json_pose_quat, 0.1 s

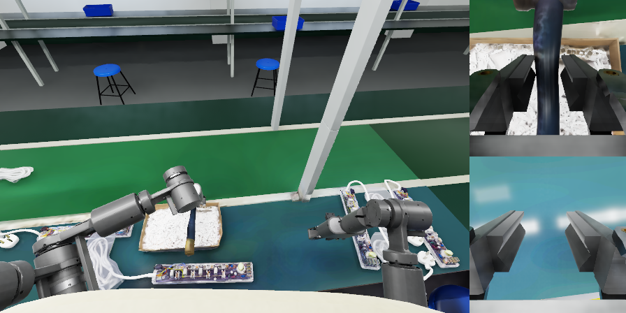R 479 -299 102, 31 0 -95, 0 -100 0, 38. L 604 159 95, 36 3 -93, 6 -100 -1, 25. Base. Camera 117 -1 833, 71 0 -70, 2 -100 1
{"right": {"position": [0.479, -0.299, 0.102], "rotation": [0.000, -0.987, -0.001, -0.158], "gripper": 0.038}, "left": {"position": [0.604, 0.159, 0.095], "rotation": [0.011, -0.982, -0.027, -0.185], "gripper": 0.025}, "base": [0.000, 0.000, 0.000]}

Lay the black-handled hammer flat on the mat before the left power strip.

{"right": {"rotation": [0.001, -0.988, -0.001, -0.158]}, "left": {"rotation": [0.012, -0.982, -0.027, -0.185], "gripper": 0.011}, "base": [0.005, 0.007, 0.020]}
